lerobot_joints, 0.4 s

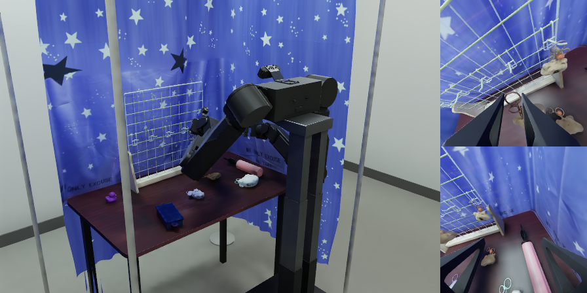R joints 0 -2 -7 -114 -14 -5 44, 445 -235 228, 94 -1 -35, -12 -95 -30, 99. L joints 39 -10 -54 87 -1 25 -62, 571 24 257, 89 -3 -46, -26 -86 -45, 30. Camera -984 1163 881, 72 -61 -34, -65 -76 0
{"right_j1.pos": 0.2, "right_j2.pos": -2.4, "right_j3.pos": -7.3, "right_j4.pos": -113.8, "right_j5.pos": -13.8, "right_j6.pos": -5.5, "right_j7.pos": 44.1, "right_grip.pos": 99, "left_j1.pos": 39.2, "left_j2.pos": -9.6, "left_j3.pos": -53.5, "left_j4.pos": 86.8, "left_j5.pos": -0.9, "left_j6.pos": 24.8, "left_j7.pos": -61.5, "left_grip.pos": 30}

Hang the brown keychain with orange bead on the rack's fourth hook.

{"right_j1.pos": 0.6, "right_j2.pos": -2.3, "right_j3.pos": -7.4, "right_j4.pos": -113.8, "right_j5.pos": -14.0, "right_j6.pos": -5.3, "right_j7.pos": 43.7, "right_grip.pos": 99, "left_j1.pos": 43.4, "left_j2.pos": -8.1, "left_j3.pos": -59.1, "left_j4.pos": 84.3, "left_j5.pos": -1.3, "left_j6.pos": 31.5, "left_j7.pos": -62.5, "left_grip.pos": 27}
